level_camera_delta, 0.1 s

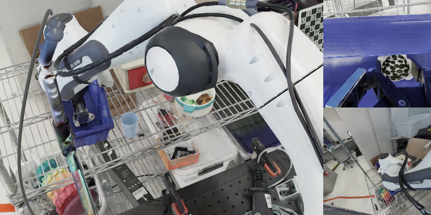R -242 841 756, 0 100 0, 35 0 -94, 52. Camera 856, 0 73 69, 100 0 0

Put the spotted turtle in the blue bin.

R500499500500501500460
